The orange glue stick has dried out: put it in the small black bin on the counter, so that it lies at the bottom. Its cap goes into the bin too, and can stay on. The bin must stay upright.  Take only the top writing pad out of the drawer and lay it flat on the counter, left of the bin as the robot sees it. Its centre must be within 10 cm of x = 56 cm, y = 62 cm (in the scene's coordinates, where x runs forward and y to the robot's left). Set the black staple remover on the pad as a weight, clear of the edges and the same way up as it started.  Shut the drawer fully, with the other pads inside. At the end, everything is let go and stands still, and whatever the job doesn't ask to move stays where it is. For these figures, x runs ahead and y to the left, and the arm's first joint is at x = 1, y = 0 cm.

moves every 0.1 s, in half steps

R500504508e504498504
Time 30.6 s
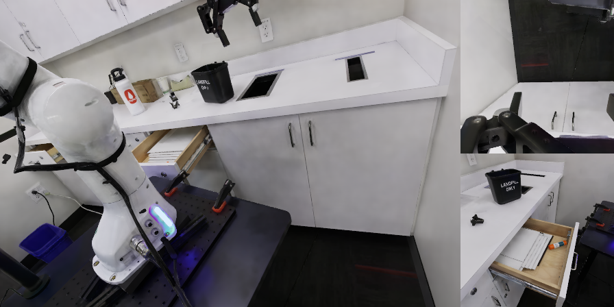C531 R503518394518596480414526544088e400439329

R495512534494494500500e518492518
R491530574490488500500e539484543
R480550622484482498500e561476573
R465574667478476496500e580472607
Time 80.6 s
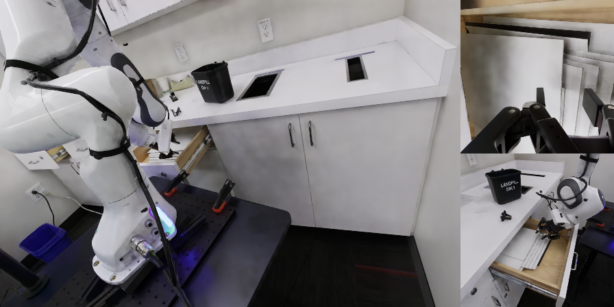C531 R399617482526574562472567431045e402462409

R542466497512498498500
R538468501512498498500
R534468505512498498500
R528470510510500496500
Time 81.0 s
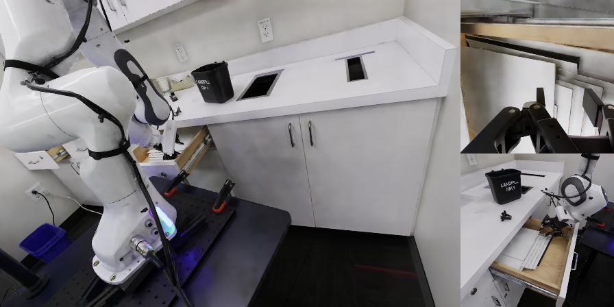C531 R405617476526574562472567431045e405460408

R524470516510500496500
R520470520512498496500
R518470522512498498500
R518470520512498498500
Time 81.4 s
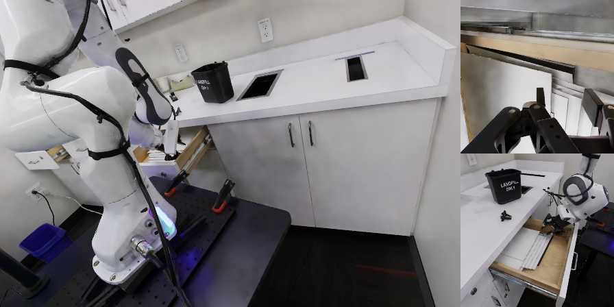C531 R408617474526574562472567431045e406459407

R520470520510500498500
R516470524510500496500
R511470530510498496500
R505470534512498496500
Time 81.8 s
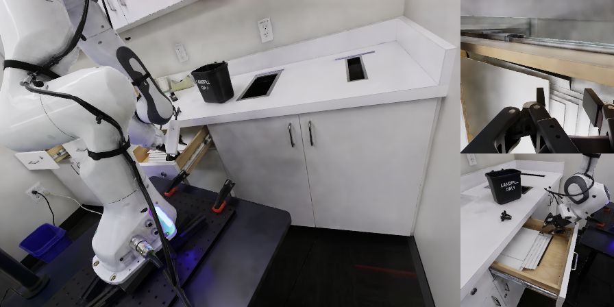C531 R410616472526574561472567431045e407458407

R503472534512498498500
R503472534512498498500
R503472534510498498500
R501476530508498498500
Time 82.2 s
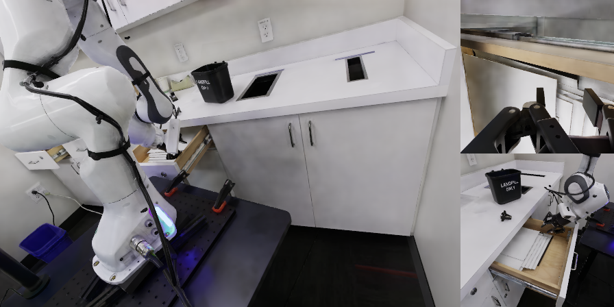C531 R410615474526573563472569433045e407458406

R502484522
R502492514
R500500506
R500504502
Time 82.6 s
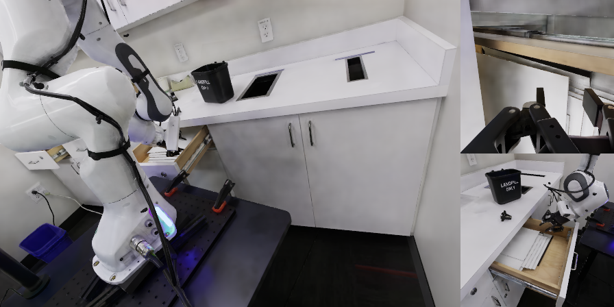C531 R410612477526571566473571435045e407457405

R498506502
R498506500
R498506500
R500506500
R500506500
R500506500
R500506500
R500506500
R500504500
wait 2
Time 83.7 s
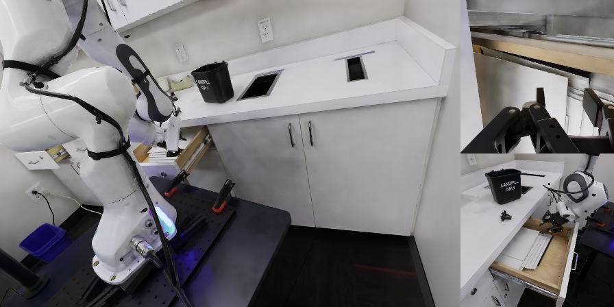C531 R410613477526571565473570434045e407458406

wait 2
R504514508
R508528514
R512540522
R514550524
R512546524
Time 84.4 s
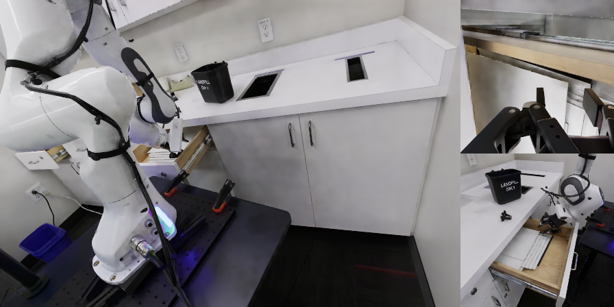C531 R412617479526571565475570433045e407461409

R510538520504504500500
R506524518506504500500
R504514518508504500500
R504506520510502500500
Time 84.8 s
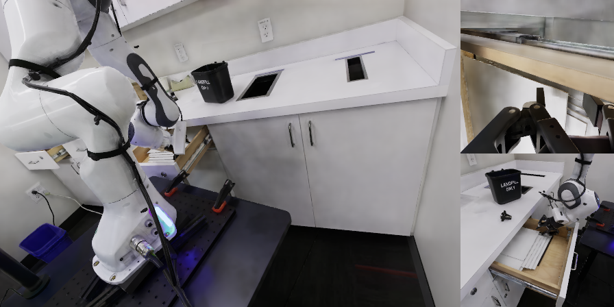C531 R413621482528570566476571434045e407465413

R504502522512502500500
R504500524512502500500
R504500524514504500500
R504500524514504500500
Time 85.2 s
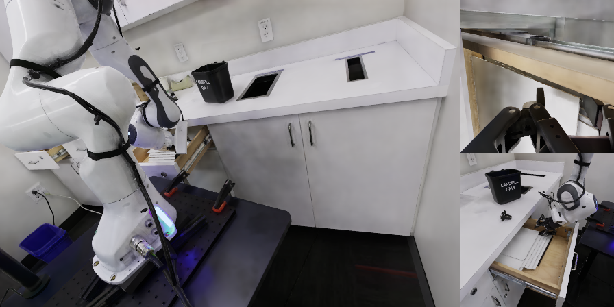C531 R415621485529567569477575437045e407466414

R504500524514502500500
R500486518518502498500
R498472512522502498500
R492458508528502496490
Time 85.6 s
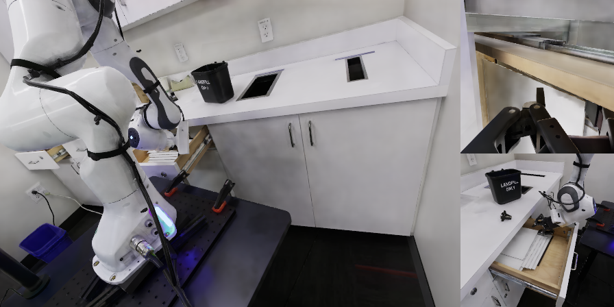C531 R417620488531560573479580443044e406468415

R486448502530502495490
R486438504534500493484
R488432504536502493491
R492430506536502493486
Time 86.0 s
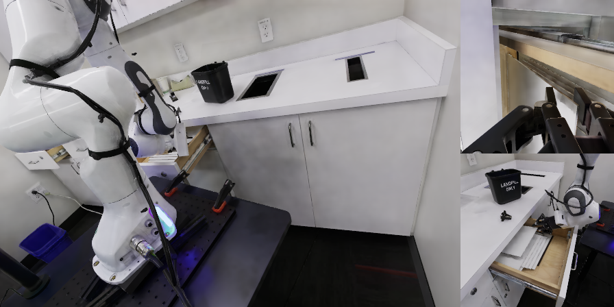C531 R415615490533549581484587453026e404468414

R494430506534504493492
R496434510530504493488
R496438512526506494494
R496452506518506498500
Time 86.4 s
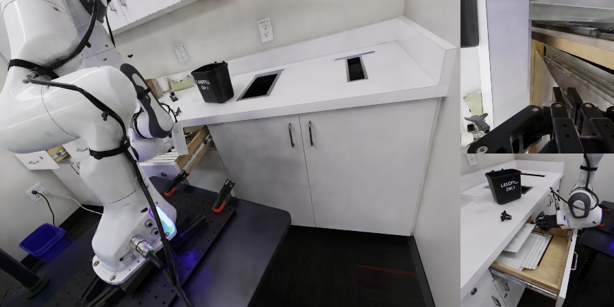C531 R415607493534534588489594467012e401468414

R498466498512506500500
R498476494508506502488
R500478492506506502488
R498480490506506504491
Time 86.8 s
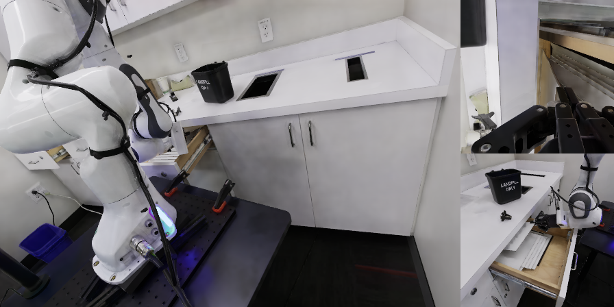C531 R415606494534532588490595469004e400467413

R498482490504506504500
R498482490504504502500
R500484492
R500486494
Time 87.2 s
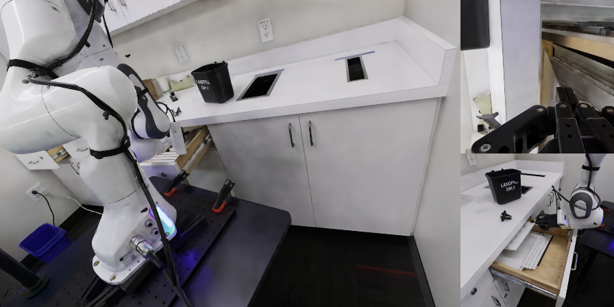C531 R414605493536531588489595471004e400467413

R500492496
R500496498
hold
R498496498504500502496
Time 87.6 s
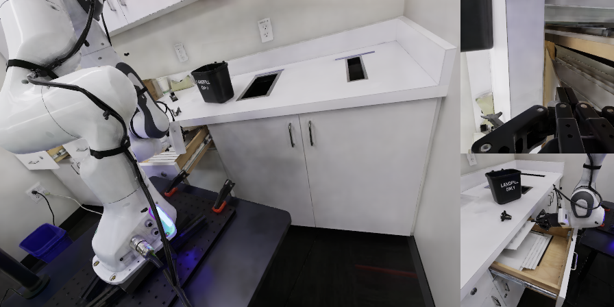C531 R414603492536531588488595471004e400466412

R496492494508502502496
R496488490510502502496
R494486488512502500496
R494490492508500500496
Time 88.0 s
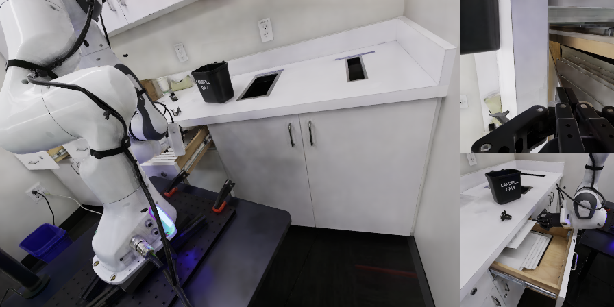C531 R414601491537527589487596476004e399466412

R496496498
hold
R500500504
R500500504
R500500504
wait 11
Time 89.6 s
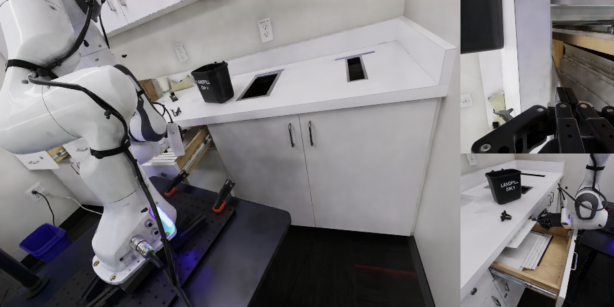C531 R414601491537525590487597478004e399465411

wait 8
R486494478496500504496
R471486453492500506496
R455476431490502510496
R445462415488502510496
R455458427490502508496
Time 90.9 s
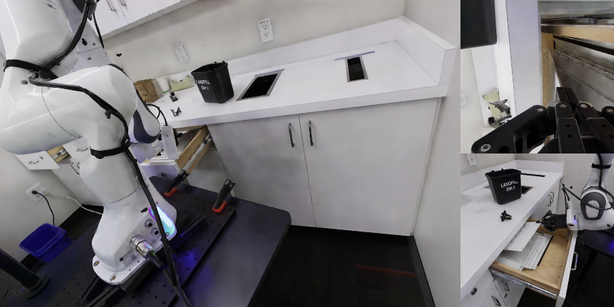C531 R408601484536530588484595474004e398463409

R457452427492500506496
R457452423492500504496
R453452417492502504496
R461458431492500502496
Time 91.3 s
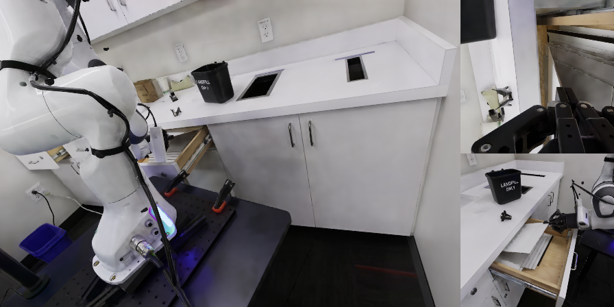C531 R401597474536534587480594471004e396456402

R459456429492500500496
R459456427492500500496
R453454419492500500496
R461458433494498498496
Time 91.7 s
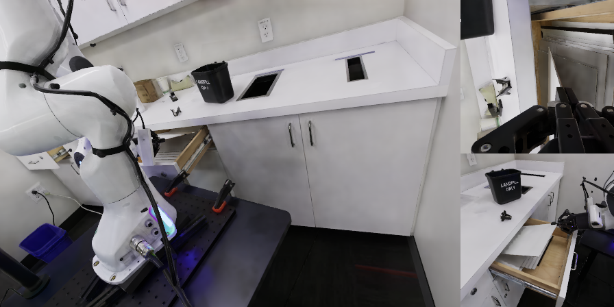C531 R394593465536537586478592469004e394452395

R465458429
R471460422
R469460411498496496496
R475464428500496496496
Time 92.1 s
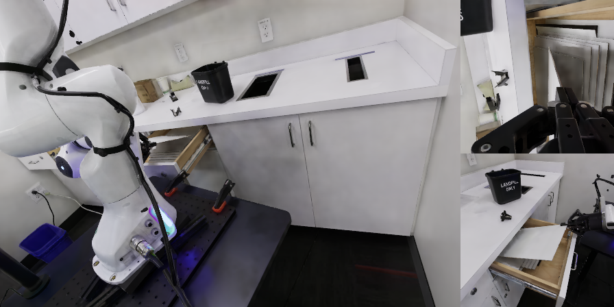C531 R388591454535539585478592467004e392448389

R475460428502494496496
R475456426506494496496
R471454418508494494496
R477458434508494496496
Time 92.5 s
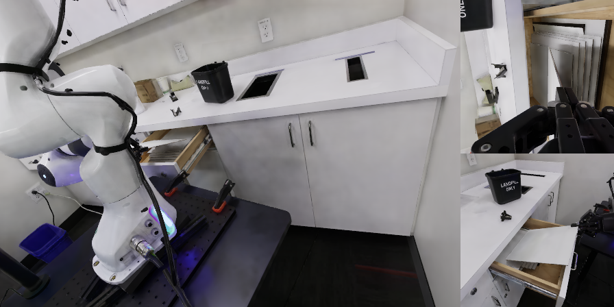C531 R384589444534539585480592466004e390446383

R459450457512496494496
R446444479516498494496
R428438489518498492496
R440450493514498494496
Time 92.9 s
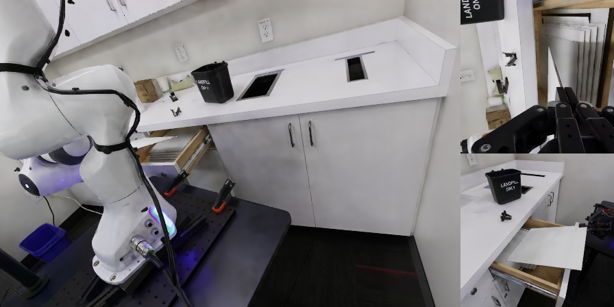C531 R376583439533533588481594472004e387445378

R436452505514498492496
R434454517514500490496
R424452525514500488496
R436464519510502490496
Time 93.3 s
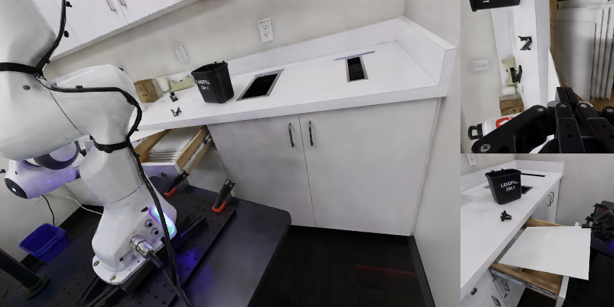C531 R367577441533527591483596478004e385445376

R436476527510502490496
R433484539512502490496
R429488547512502488496
R441496541510502490496
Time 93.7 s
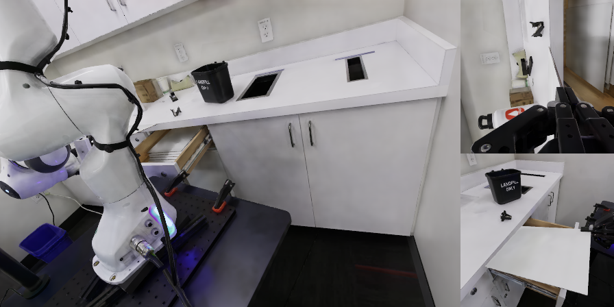C531 R357572446534520592485598484004e381448380

R451506543508502490496
R461512545506500490496
R467512545506498490496
R469510543506498492496
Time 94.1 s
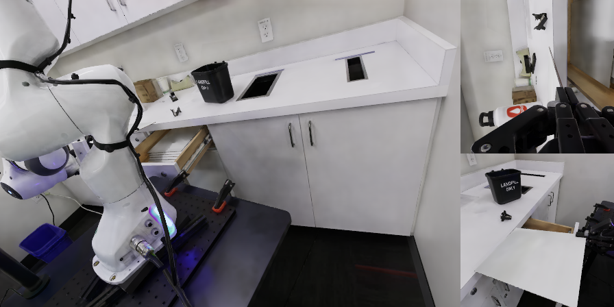C531 R352574451536517592486598487004e378453385

R473508538506498492496
R475506532506496492496
R478504526504496492496
R478502524504496492496
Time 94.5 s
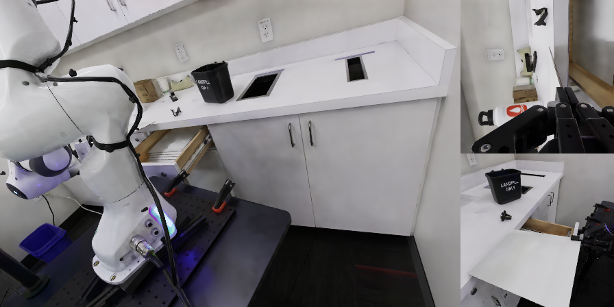C531 R350575455536515592487599489004e376456388

R480500524504496492496
R480498524504496492496
R482498520504496494496
R486496514504496494496
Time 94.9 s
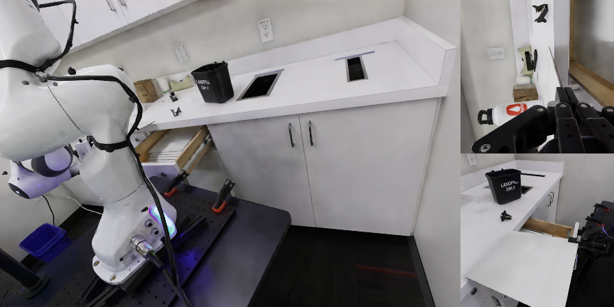C531 R349576457536515592488599489004e375457389

R488496510504496494496
R490494508504496494496
R490494506504496494496
R490494508502496494496
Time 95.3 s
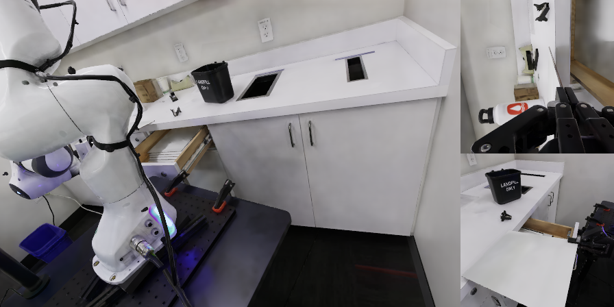C531 R348576458536513592488599490004e375458390

R492496506502496494496
R494498504
hold
hold
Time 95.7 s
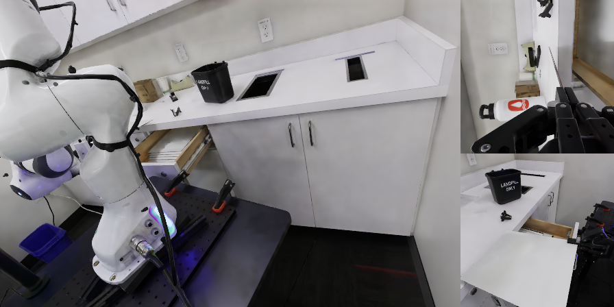C531 R347576458535512593491599491004e374458390

hold
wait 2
R514506526
R527512552504500500496
R539520575504500498496
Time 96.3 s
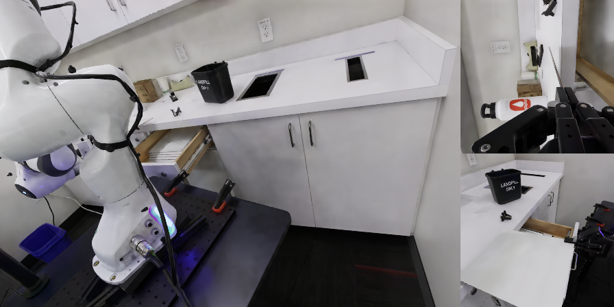C531 R348575462534510593492599493004e374459391

R535524563
R535526567
R533524571
R535520581496500506496
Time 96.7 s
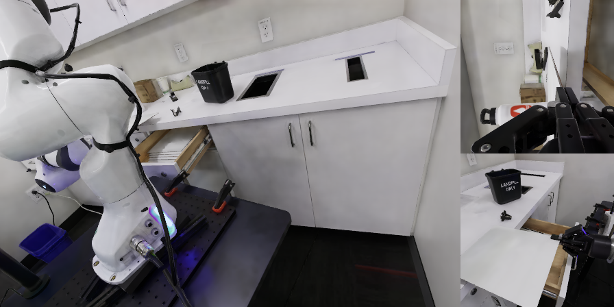C531 R353577471534506594494600495004e375461395

R529518564496502506496
R531518569496502506496
R531518573494502504496
R533520583494500504496
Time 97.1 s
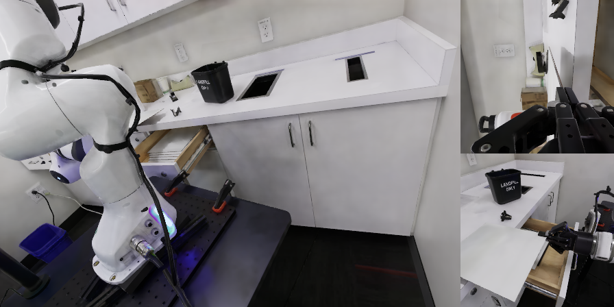C531 R358577484534505594493600497004e378463399

R529520566494500504496
R531520569494502504496
R531522571494502504496
R533522583494500504496
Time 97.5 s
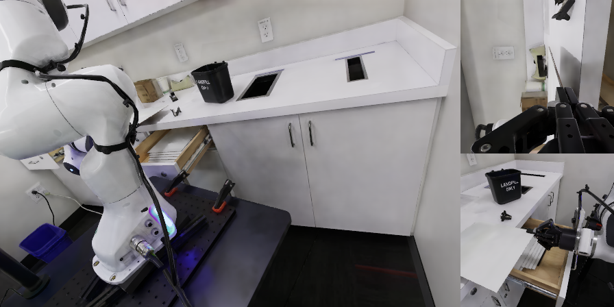C531 R363578495535505594494600497004e380465403

R527520566494500504496
R531522571492500504496
R531522573492500504496
R533522583494500504496
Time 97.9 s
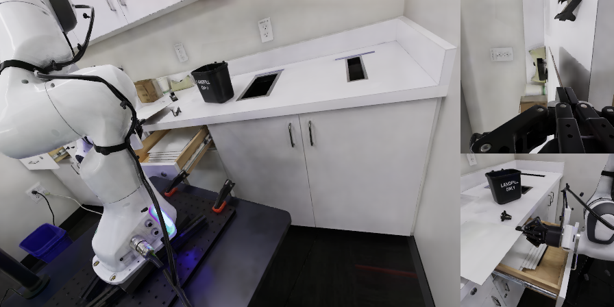C531 R367578505534505594494600497004e383467406

R527520566494502504496
R527524566494502504496
R525530566494500504496
R523532564494500504496
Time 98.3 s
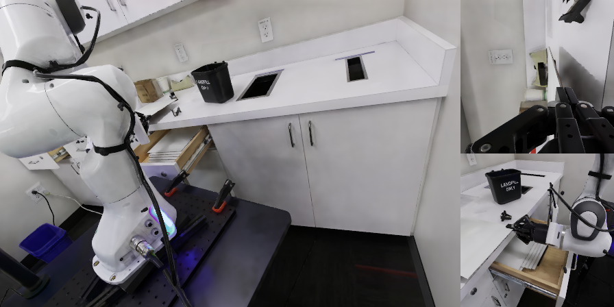C531 R371579515535504594494600498004e385470410

R523536558
R517532540494500504496
R508528522494500504496
R502526510480500506514
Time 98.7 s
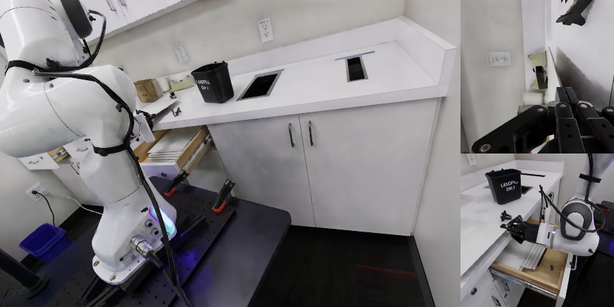C531 R373581521535505594494600497004e386473412

R500524504466498507508
R502520502454500511516
R508512496446500513507
R508504488444502517512
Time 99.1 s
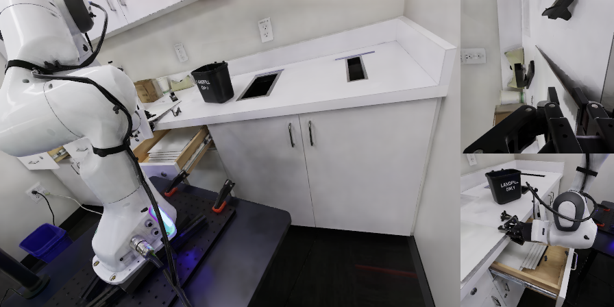C531 R373585523533522592492597479022e390470412

R504500480444502519505
R499498470452502519505
R495502462458502517500
R489506454470502515500
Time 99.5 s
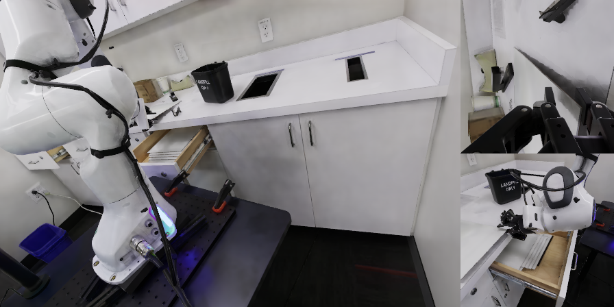C531 R373584522531542585487591460028e396464409

R487508452478502512500
R487508450482502510500
R493508454486502508500
R497504456486504508500
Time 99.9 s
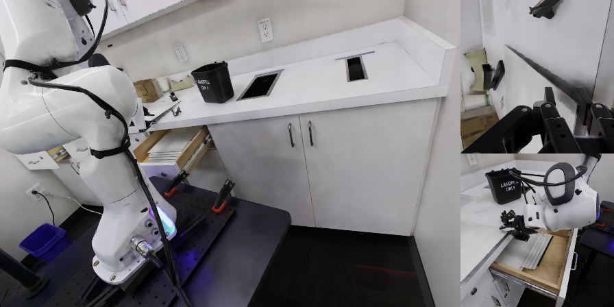C531 R371585520530547583485588456028e396462408

R499502456488504508500
R497502456488504508500
R495500454488502508500
R497500458488502508500
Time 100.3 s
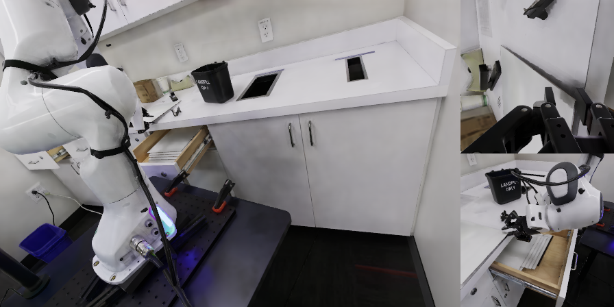C531 R370585517530548582485588454028e396462407

R499500464488502508500
R501498468490502508500
R503498470490502508500
R502500472490502508500
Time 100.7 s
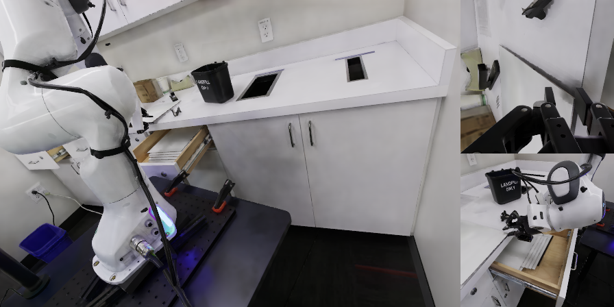C531 R370585516530549582484587453028e397461407

R502500472490502508500
R502498478492502506500
R502498484
R502500490
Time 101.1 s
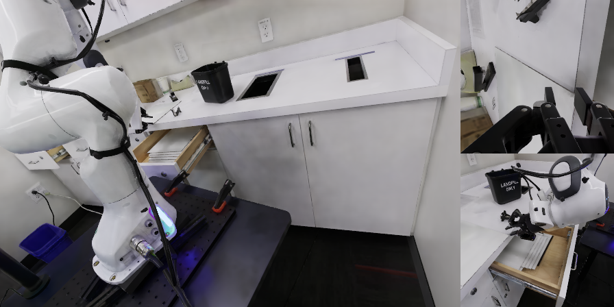C531 R370584513529553580481585450028e398459405

R500504496
R500506500
R498506502
R498504504
R498504504
R498504504
R498504504
R498504504
R498504504
R498504504
R498504504
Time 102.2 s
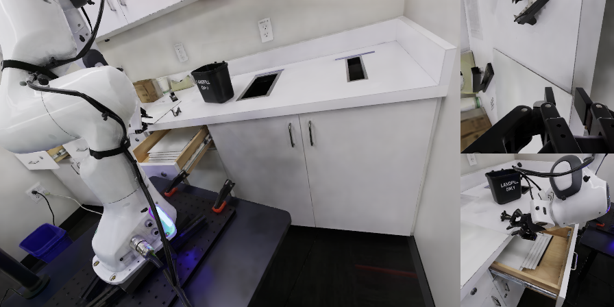C531 R371585512529554579481584450028e398458405

R498502504
R498502506
R498500504
hold
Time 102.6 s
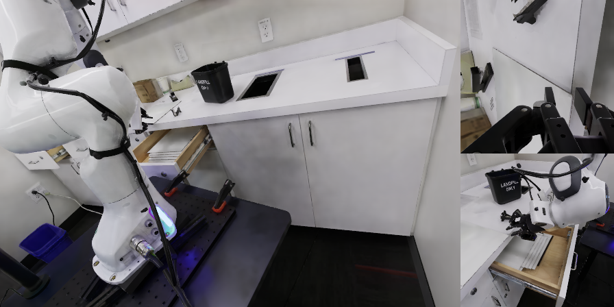C531 R370585513529554579481584450028e398459405

hold
hold
hold
R480506478498502500486
R461512455494504502486
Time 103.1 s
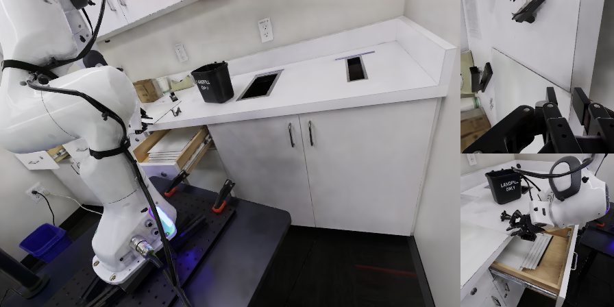C531 R369586512529555578480584449019e398459405

R445518435492506502490
R455512443494504502500
R459510437494504500486
R465510431494506500486
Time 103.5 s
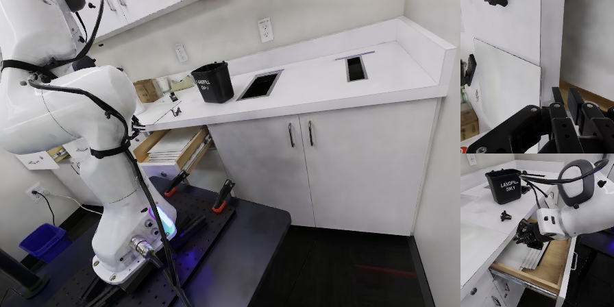C531 R360589504529559575477580445009e395459404

R463510423492508500486
R473504438494506500500
R475500432
R479496424498502498500
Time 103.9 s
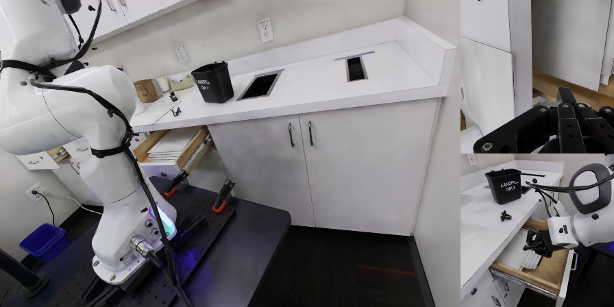C531 R353592495529564572475577442000e393459403

R479496412498502498500
R487488426
R489482424502504500500
R489482418502504500500
